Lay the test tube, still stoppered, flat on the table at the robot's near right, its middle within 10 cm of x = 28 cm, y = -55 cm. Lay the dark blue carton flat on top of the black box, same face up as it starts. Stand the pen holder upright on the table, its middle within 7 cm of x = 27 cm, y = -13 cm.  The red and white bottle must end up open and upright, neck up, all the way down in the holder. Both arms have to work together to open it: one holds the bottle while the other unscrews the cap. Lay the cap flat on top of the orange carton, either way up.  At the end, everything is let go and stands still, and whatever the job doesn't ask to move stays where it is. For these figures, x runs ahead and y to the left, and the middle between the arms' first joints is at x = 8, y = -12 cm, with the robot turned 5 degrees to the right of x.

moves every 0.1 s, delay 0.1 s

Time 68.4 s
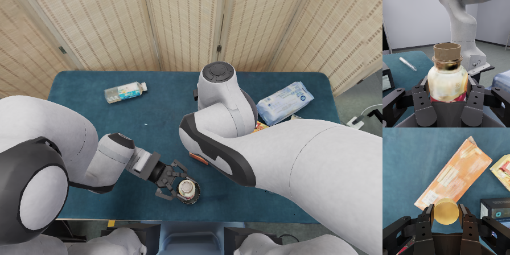C567 R511682322502600500598498519037e550555230 L494687269587519454454500411053e432562258

R502538506 L502511500500503499490
R501534506501502503490 L502509500500503498490
R501533506501502503490 L502508500501503498490
R501526505501502503490 L502508500501503498490
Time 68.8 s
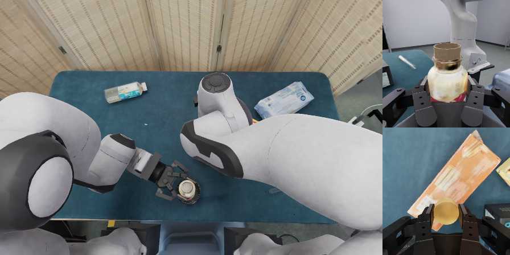C567 R512691323503600500598498519037e546556237 L494688269587519454453499412053e432563261

R501524504 L502507500501503499490
R500522504 L502506499500503499490
R500521503 L502505499500503499490
R500520503 L502505499500503499490
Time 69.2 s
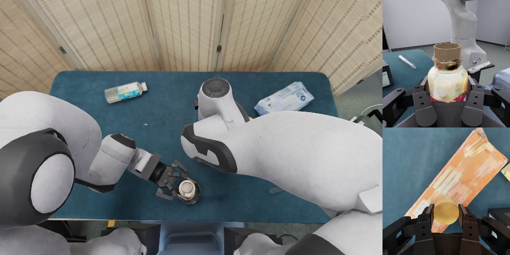C567 R512696323502600500598498519037e544558240 L494689269587519454453499412053e432564262

R500518503 L502505499501503499490
R500517503 L501504499
R500517503 L499503499
R500517503 L498501499
